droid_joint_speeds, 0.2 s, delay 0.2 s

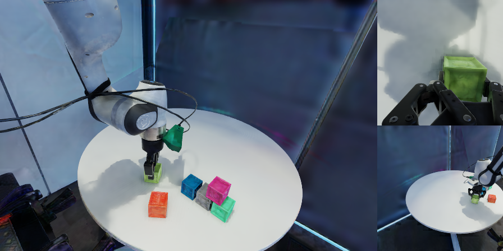R joints -14 35 8 -128 -14 162 -118, 525 -47 30, -1 0 -100, -83 -56 1, 54. Camera 189 -421 509, 73 50 -47, 60 -79 9

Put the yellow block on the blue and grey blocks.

[-0.24, -0.34, 0.05, 0.07, 0.24, -0.39, -0.01, 0.85]
